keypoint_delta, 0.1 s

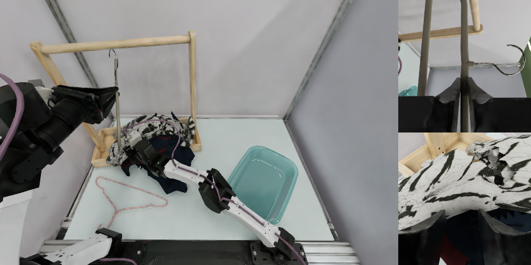R -326 713 525, -74 22 63, 64 -1 76, 45. L -223 268 381, 17 7 98, 18 -98 4, 11. Camera 825, 0 74 67, 100 0 0

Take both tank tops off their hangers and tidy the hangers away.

R509496492497498498503498505 L503502503500512500504491501
